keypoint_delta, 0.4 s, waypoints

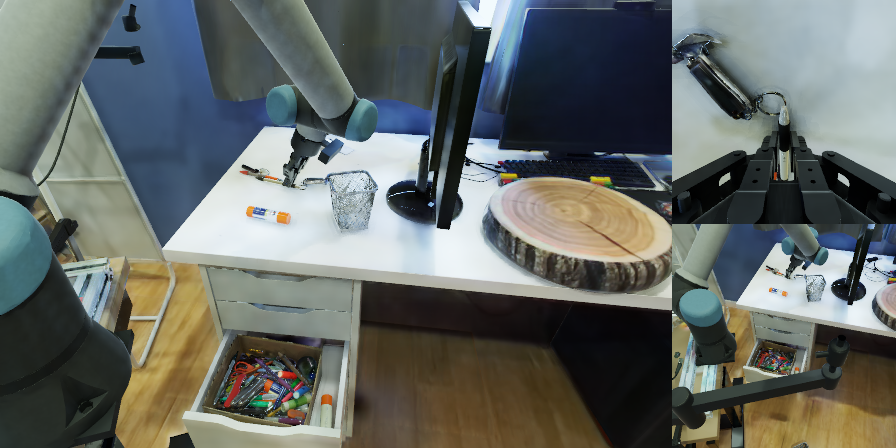R -118 465 879, -39 91 16, -38 -1 -92, 10. Camera 490, 1 57 82, 100 -1 0

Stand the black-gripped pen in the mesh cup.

R501459499497499492505500511
